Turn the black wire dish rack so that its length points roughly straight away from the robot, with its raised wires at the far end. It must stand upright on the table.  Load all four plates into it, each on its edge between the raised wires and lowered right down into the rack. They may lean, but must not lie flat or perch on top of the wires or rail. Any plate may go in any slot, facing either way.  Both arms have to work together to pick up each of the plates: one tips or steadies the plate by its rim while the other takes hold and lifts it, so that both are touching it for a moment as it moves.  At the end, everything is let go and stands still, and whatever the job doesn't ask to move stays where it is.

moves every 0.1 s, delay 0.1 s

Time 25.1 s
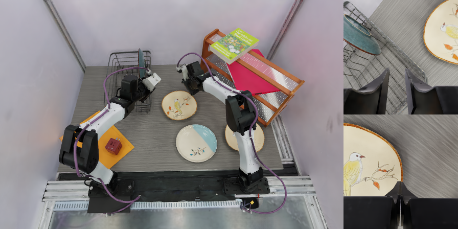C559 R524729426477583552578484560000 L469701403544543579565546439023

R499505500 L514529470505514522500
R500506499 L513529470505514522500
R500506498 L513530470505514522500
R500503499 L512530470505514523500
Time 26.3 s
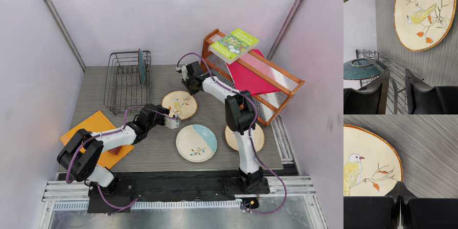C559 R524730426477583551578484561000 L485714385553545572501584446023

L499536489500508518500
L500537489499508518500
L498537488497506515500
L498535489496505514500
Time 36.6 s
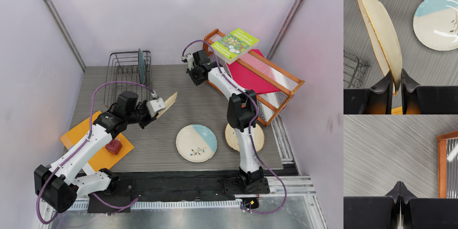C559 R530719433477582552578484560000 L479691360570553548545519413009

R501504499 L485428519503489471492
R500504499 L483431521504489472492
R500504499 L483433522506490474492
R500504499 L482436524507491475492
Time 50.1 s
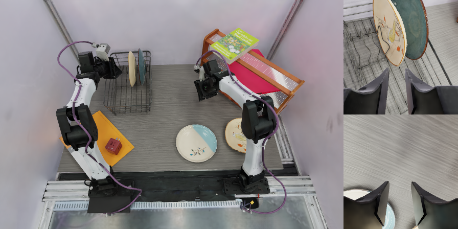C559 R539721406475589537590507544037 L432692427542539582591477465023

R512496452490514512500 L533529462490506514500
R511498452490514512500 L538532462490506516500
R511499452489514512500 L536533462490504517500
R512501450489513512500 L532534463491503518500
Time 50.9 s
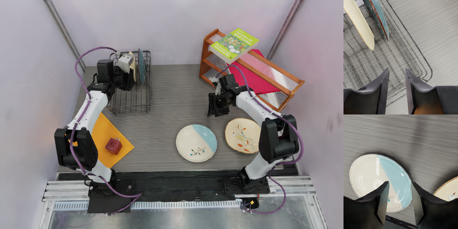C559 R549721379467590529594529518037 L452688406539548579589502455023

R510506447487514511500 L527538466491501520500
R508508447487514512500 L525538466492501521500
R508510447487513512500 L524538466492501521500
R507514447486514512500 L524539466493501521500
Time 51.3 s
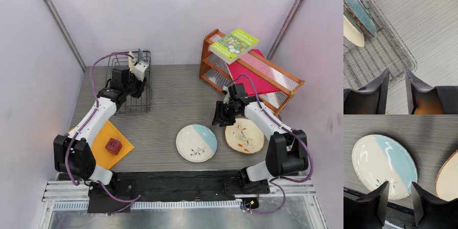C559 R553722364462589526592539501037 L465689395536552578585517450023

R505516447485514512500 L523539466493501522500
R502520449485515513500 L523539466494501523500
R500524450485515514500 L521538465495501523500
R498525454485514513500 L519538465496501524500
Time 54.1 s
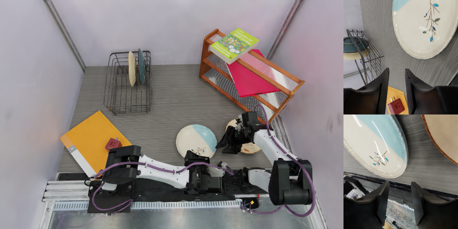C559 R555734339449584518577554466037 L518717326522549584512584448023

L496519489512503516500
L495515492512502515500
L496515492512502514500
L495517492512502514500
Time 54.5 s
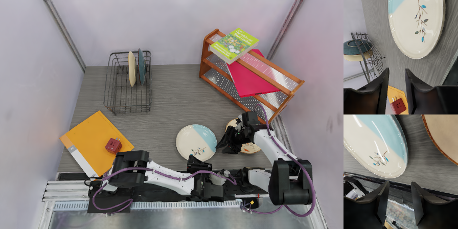C559 R555734339449584518577554466037 L520720322523547585506586450023

L494517493512502514500
L493515495511502514500
L494514495511502513500
L493514495511502513500
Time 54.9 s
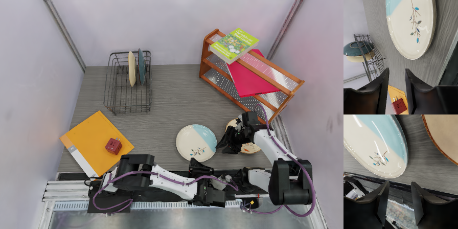C559 R555734339449584518577554466037 L521722320523546586503588452023

L493514495511502513500
L492513497511501513500
L491512499510501513500
L491510500510501512500
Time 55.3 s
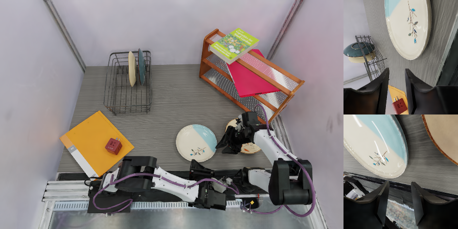C559 R555734339449584518577553466037 L522723318523545586501588453023

L490510500510501512500
L490510500510501512500
L491510500509501511500
L492507501507500508500
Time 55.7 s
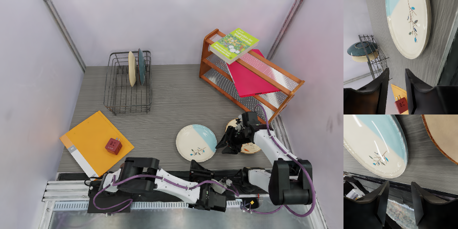C559 R555734339449584517577553466037 L521724318522543588497590457023

L495502502504500505500
L497499502
hold
hold
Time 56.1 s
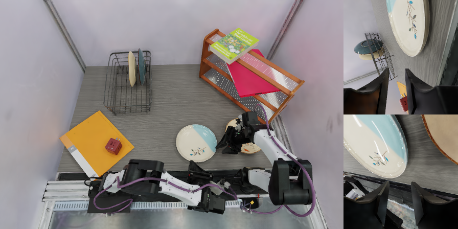C559 R555734339449584517577553466037 L519726318520540590491592461023

hold
hold
R499503501 L501503501499500499516
R499506503 L502506502499500499516
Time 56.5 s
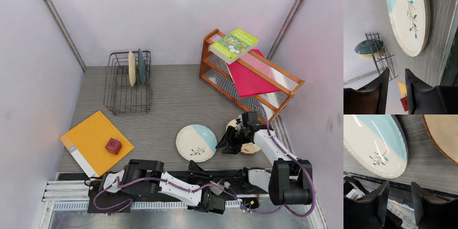C559 R555734339449584517577553466037 L519726318520540590491592461025

R497512505 L504513504499500500512
R496517509 L505519507
R494519511 L505525508
R493517512 L504526509
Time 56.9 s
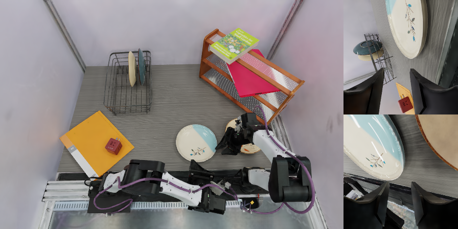C559 R555737339450585516577553465037 L521727318521540589493592461039

R492512512503500500500 L502523509
R492510512504500500500 L500519507
R493509511503501500500 L499516506
R493509510 L497514505
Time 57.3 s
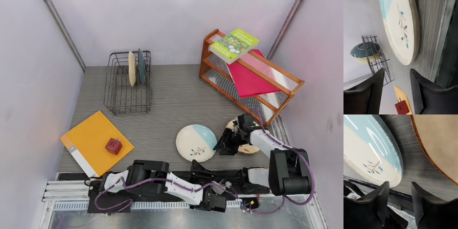C559 R554741340450585516577553465037 L523732320521540589494592461039

R493509509 L496513505
R493509508 L495512505500500503500
R493509508 L495511505500500503500
R495506507 L494510505500500504500
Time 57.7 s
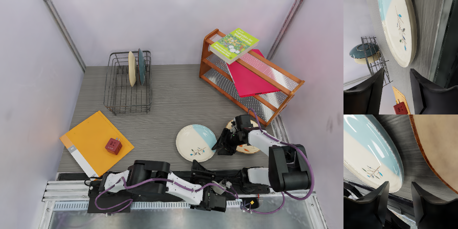C559 R552744341450585517577553465037 L523733320521540589494592461039

R496504507 L494510505500500504500
R497502506 L494509505500500504500
R497502505 L495508504500500503500
R497502503 L497505502
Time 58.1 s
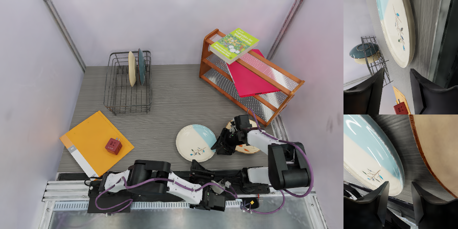C559 R552744342450585518577553465037 L522734321520540590492592461039

R498502503 L500502500
R498501502
R499501502
hold
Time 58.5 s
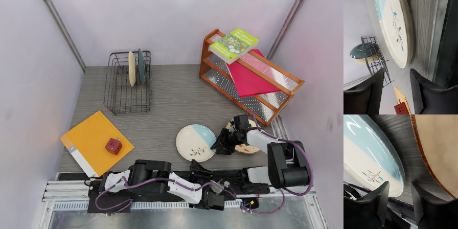C559 R551745343450585518577553465037 L522735321520540590491592461039

hold
hold
hold
hold
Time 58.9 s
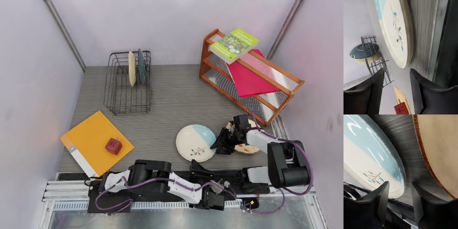C559 R551745343450585518577553466037 L522735321520540590491592461039

R501501499500499500462
R503501498500499500462
R503502498500500500476
R503501498500499500495
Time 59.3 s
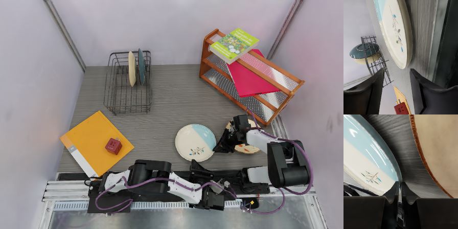C559 R551745343450585518577553465005 L522735321520540590491592461039

R502501497500499500495
R503501498500499500495
R502497498498499499495
R502492498496498497495
R502487499494498495495
R502481502492499494495
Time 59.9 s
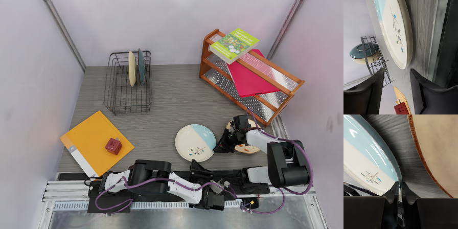C559 R551745343451585517577552464005 L522735321520540590491592461039

R501479502492499494495 L501503505
R500480501492499495495 L502506510
R500484499493500497495 L503508516
R499488498495500499495 L504510521
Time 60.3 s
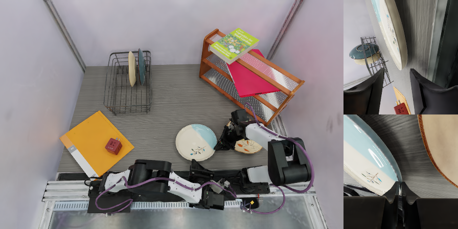C559 R552741343456589511581544462005 L522736322520540589491592461039

R499490499497501500495 L506507523
R499492499 L508504522
R499492500 L509502521
R499492500 L509501520
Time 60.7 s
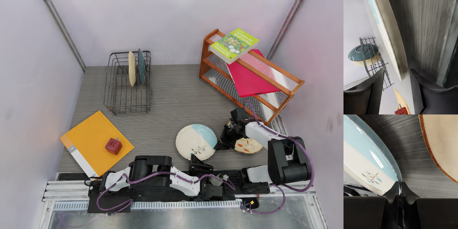C559 R552741343457590510582543461005 L522738329518540590490591461039

R498492500 L508499515
R498494501 L509498513
R498495502 L508498511
R498496502 L507498510
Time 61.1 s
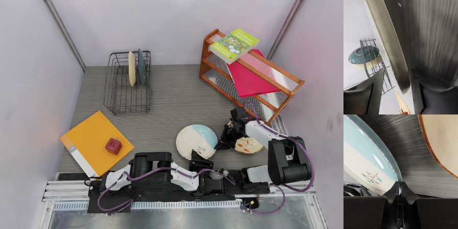C559 R553739343458591508582541460005 L523739334519541589490591461039

R498496502 L505495508
R498495502 L504491505
R498495503 L504491502
R498495503 L503488502
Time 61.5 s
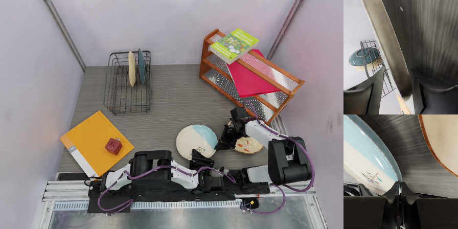C559 R553739342459591507582541459005 L524739336519541589489591461039

R498495504 L503485502500500497500
R498495504 L503486502500500497500
R498496504 L503486502500500496500
R498496504 L504486502500500496500
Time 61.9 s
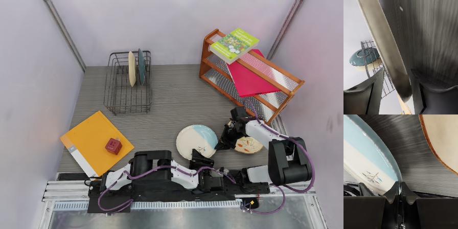C559 R553739342459591507582540459005 L524739336519541589488591461039

R498497504 L504486502500500496500
R498497504 L504486502500500496500
R498497504 L504486502500500496500
R498498503 L503487501500500496500
R498498502 L503488502501499496500
R498499502 L503489502501499497500
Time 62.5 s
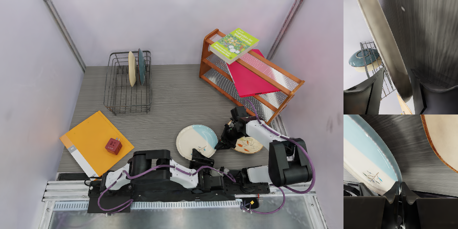C559 R553738342458591507582541459005 L524738336519542588488591459040

L503491502502499497500
L503492502502499497500
L503493501502499497500
R500502499 L503494501502499497500
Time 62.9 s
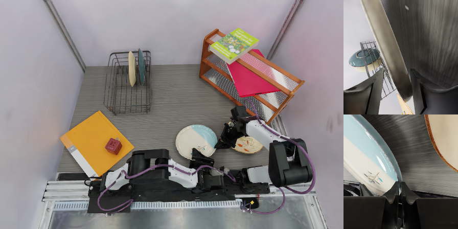C559 R552737343458590509581542460005 L524737336520543588488590459040

R500502498 L503495501502499498500
R500502498 L503496501
R500502498 L503496501
R500502498 L503496501
R500502497 L503496501
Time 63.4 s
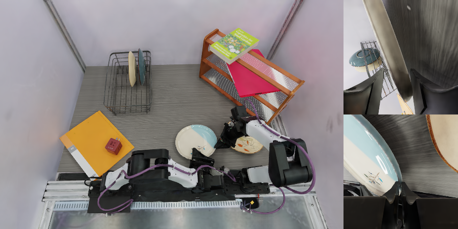C559 R552737344457590509581543460005 L524737336520542589489591459040

R500502497 L503497501
R500502497 L502498500
R501502496
R501503496
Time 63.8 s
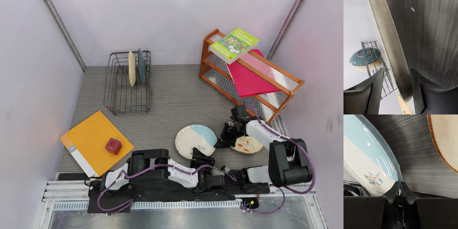C559 R552737344457590510581543460005 L524736336520541589490591460040

R501502495
R501502496
R501502496
R501502496
R501502497 L500500500500500500460
R502502498 L501499500500500500460
R502502497 L501496500500500500473
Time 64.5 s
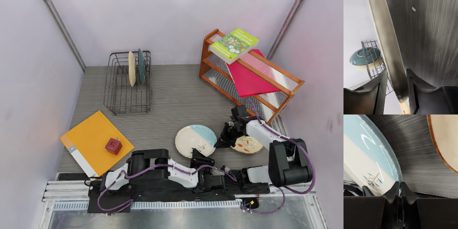C559 R552737344457590510581543460005 L524735336519540590493592461020

R501501498 L500497499498502503488
R502498499 L500493499498503503488
R502495499 L500488499498503503489
R502491499 L500484498498503504490
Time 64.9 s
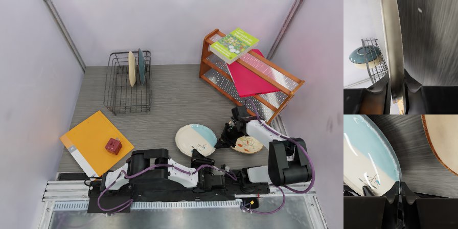C559 R553738344457590509580543459005 L525735336519539590494592462012

R502487499 L500480499498502504490
R502488500 L500482499499502503490
R502491500501497499496 L500485499499502502490
R502494500502497499496 L500488499
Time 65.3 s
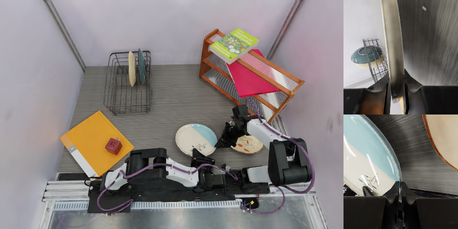C559 R553736344456590508580543458005 L524732336519540590493592461012

R502495500502497499496 L500490499
R502495500502497498496 L501490499
R502495500502497498496 L501490499
R502495501502497498496 L501491499
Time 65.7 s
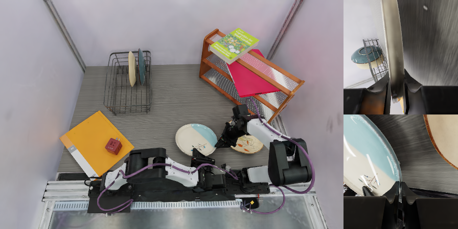C559 R553735344456590508580543457005 L524732336519540590493592461012

R502497501502497499496 L500493499
R502500501502497498496 L501496500
R502502502502498498496 L501498500
R502502502502498498495
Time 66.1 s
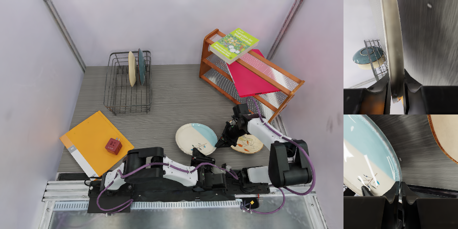C559 R552734343456589507580543458005 L524730336520541589491591460012

R502502502502499498495
R502502503
R502502503
R502502502
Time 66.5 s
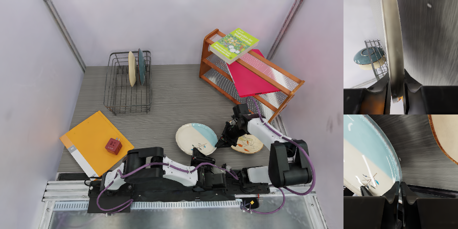C559 R553734343456589507581543459005 L524730336520541589490591460012

R502502501
R502502501
R501502501
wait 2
R501500501501500500532
R502498501501500500532 L500499500
R506489500500502500527 L499498500
R509478499499505501500 L495501500
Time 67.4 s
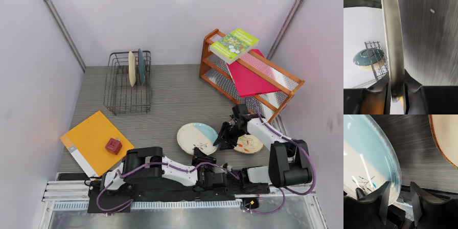C559 R553734343458590507584542465035 L526728336522541589493591460012

R515468497498507502500 L494500500500499503490
R520461495497508502500 L494498500500499504490
R528465489496508503500 L493493500500499504490
R532472481494507503500 L493489500500499505490
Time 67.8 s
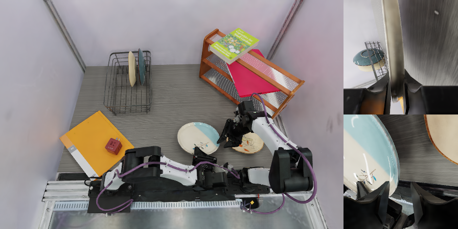C559 R558727344459591511585542468036 L526727336523540589495591460012

R534480475493506504500 L493482500500499506490
R533483473493504505500 L494477501500499506490
R530485475495503506500 L490479503500498504490
R529486477496503506500 L486484505499497503490
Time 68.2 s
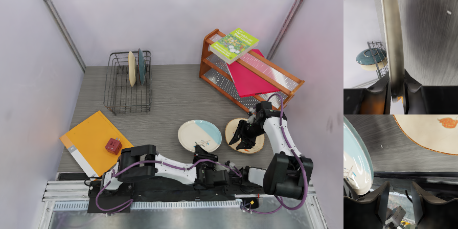C559 R571723338461592510585540464036 L527720336523540589496592460012

R516488483497503506500 L480484509498495501490
R504490490498503506500 L476482514497494499490
R495491495498503506500 L471479518495492495490
R493492499498505506500 L469477518494492493490
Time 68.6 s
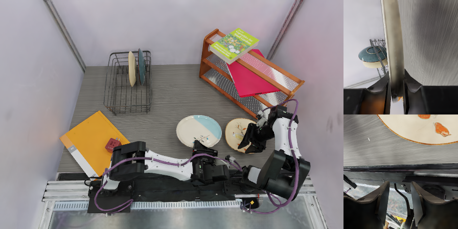C559 R579721334461592508585540466036 L525710339523539589503591460012

R493492500498507506500 L467481517493492492490
R494492501497508506500 L467486516492493494490
R494493502498508506500 L468492515491493494490
R496494502498507504500 L469495515491494494490
